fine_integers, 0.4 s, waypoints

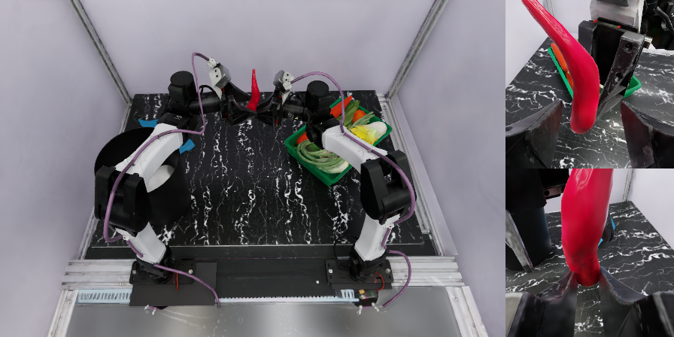R 416 13 282, 24 97 0, 97 -24 1, 22. L 402 27 327, 25 -97 -2, -97 -25 2, 64. Camera -183 8 936, 52 1 -86, 0 -100 -2
41555,1285,28155,-13879,-10905,-13907,2157,40175,2655,32661,14218,-10760,13656,6370

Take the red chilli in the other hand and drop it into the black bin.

41603,1272,28135,-14015,-10861,-13906,0,40974,1454,33261,14152,-10727,13919,6496
